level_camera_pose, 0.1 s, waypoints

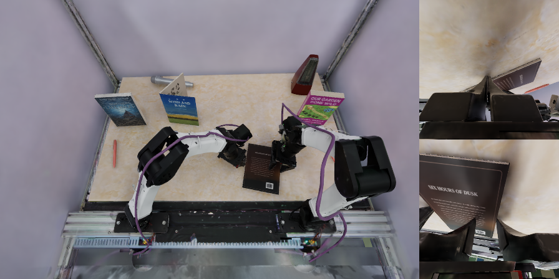R 253 845 326, -20 98 3, 96 20 -18, 44. L 107 850 348, 21 97 12, 58 -22 78, 0. Camera 863, -3 87 48, 100 4 0
R563711331480598503596520482044 L527713337521597512558478578000

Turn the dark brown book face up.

R561711333478597503596523482045 L527712337520597512558478579000
